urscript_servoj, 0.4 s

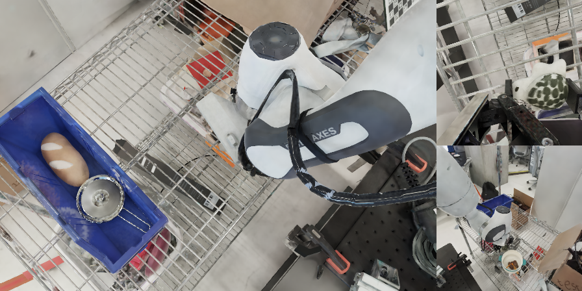R joints 7 42 0 -117 1 158 107, 579 62 6, 0 0 -100, 98 -21 0, 59. Camera 417 325 748, 25 -24 -94, -70 -71 0
servoj([0.1150, 0.7294, -0.0051, -2.0343, 0.0255, 2.7589, 1.8620])
rq_move(84)

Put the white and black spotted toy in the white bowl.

servoj([0.1253, 0.7287, -0.0130, -2.0336, 0.0213, 2.7525, 1.8695])
rq_move(223)
